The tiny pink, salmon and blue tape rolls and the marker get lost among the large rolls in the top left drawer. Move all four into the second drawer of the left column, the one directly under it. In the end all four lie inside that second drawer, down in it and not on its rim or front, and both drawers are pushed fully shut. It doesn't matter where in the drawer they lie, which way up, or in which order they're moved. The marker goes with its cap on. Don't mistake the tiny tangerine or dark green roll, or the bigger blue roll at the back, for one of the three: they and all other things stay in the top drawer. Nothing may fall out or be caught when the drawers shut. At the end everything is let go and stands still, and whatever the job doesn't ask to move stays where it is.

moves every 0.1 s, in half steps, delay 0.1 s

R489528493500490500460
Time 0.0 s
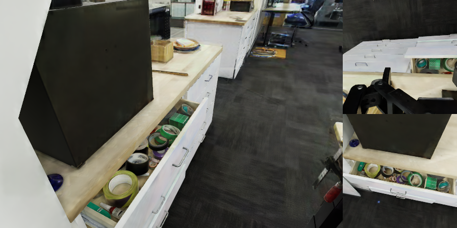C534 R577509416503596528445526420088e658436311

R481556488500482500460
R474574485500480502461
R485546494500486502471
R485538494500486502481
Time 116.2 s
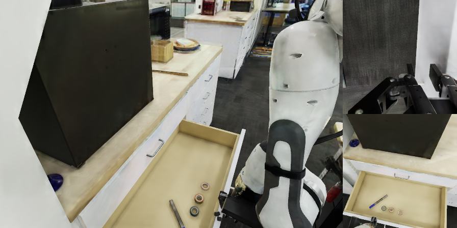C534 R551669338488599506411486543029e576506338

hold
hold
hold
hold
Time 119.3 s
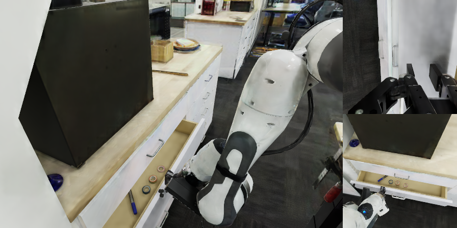C534 R498670363457588521421452538029e574526335

R452502521505500510500
R452502521505500510500
R452502521505500508500
R452502521503500508500
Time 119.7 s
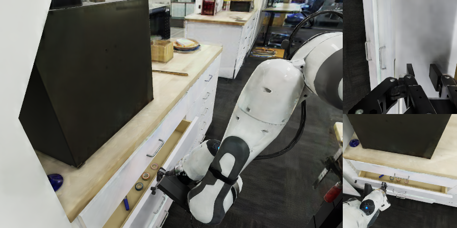C534 R489671367452585523424447536029e575532334

R454502521503500508500
R456502519505500510500
R458502519505500508500
R471502511503500506500
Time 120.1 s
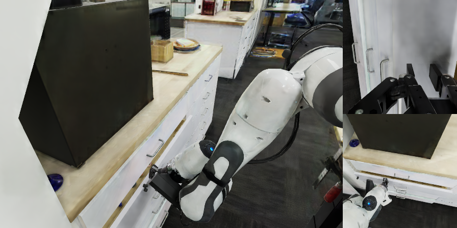C534 R481671371447581525427442535029e576539333

R477502511
R479500510502500504500
R479500510
R479500508
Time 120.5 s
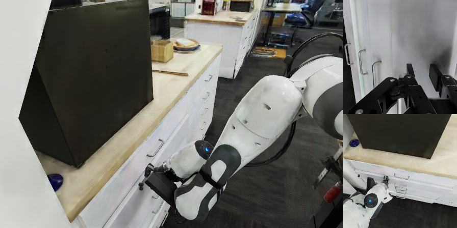C534 R477671373446580526428440534029e577544332

R483500506
R485500506
R487500505
R488500503
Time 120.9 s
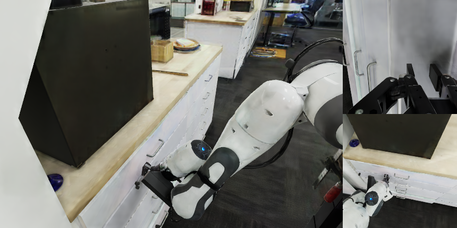C534 R474671375445580526428439534029e578547331

R490500503
R492500503
R494500503
R494500501
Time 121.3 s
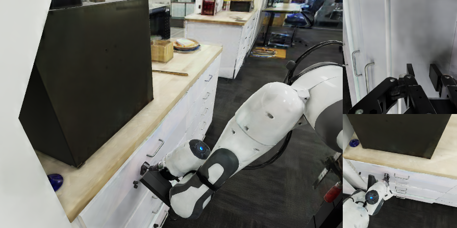C534 R473671375445580526428439534029e578548330

R494498501
R496498500
hold
hold
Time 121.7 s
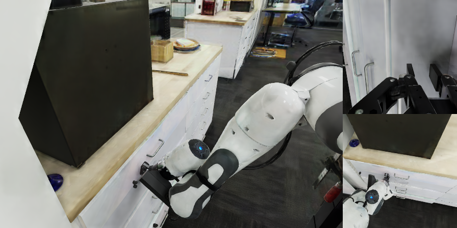C534 R472671375445580526428440534029e578548330

hold
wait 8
R519494490
R542488477
R575468484495500492540
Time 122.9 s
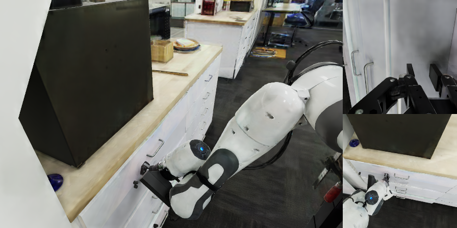C534 R474671375445579527429439534029e578545331

R588446498492498485540
R590432512490498481540
R589434504490498481540
R590444494492498483537
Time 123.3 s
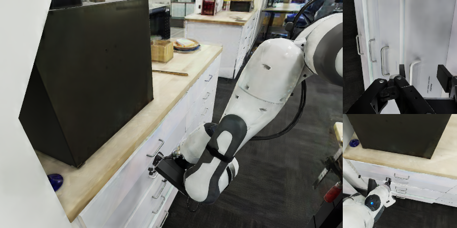C534 R490660376453585523423447537055e576521340

R588440496492500483528
R554464496493500491519
R520488496498498496510
R499510492
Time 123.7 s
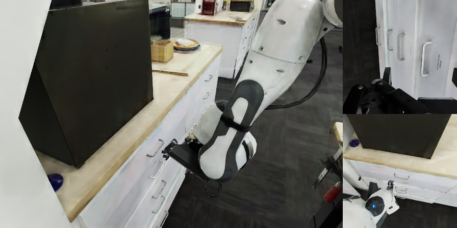C534 R503650377461590519419456539088e579503345

R501508492
R500498496
hold
R504502496
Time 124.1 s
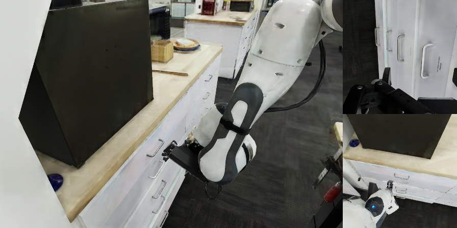C534 R503651376460590519419456539088e578505345

R504502496
hold
hold
hold
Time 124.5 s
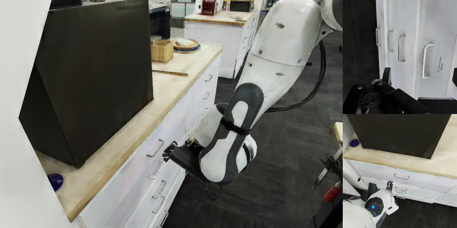C534 R503651376460590519419456538088e578505344

hold
hold
hold
hold
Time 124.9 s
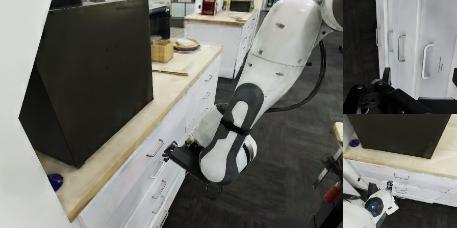C534 R503651376460590519419456538088e578505344

hold
hold
hold
hold
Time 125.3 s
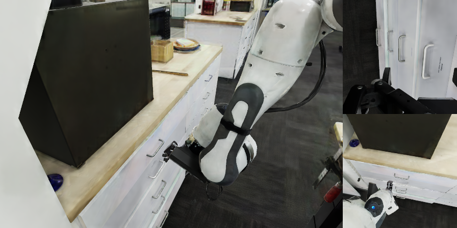C534 R503651375460590519419456538088e578505344

hold
hold
hold
hold
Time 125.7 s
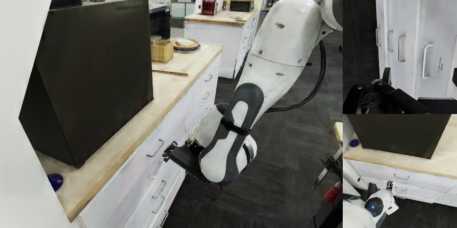C534 R503651375460590519419456538088e578505344

done
